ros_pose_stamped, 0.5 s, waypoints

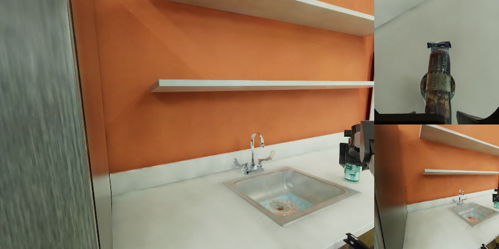R 371 -573 81, 47 -71 -52, -84 -55 -1, 63. Camera -107 444 431, 92 -36 -13, -37 -93 -4
pose: {position: {x: 0.3713, y: -0.5730, z: 0.0812}, orientation: {x: 0.767, y: -0.417, z: 0.431, w: 0.228}}
gripper: {position: 0.0635}

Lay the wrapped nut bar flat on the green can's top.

pose: {position: {x: 0.3670, y: -0.5710, z: 0.1305}, orientation: {x: 0.750, y: -0.411, z: 0.454, w: 0.249}}
gripper: {position: 0.0625}
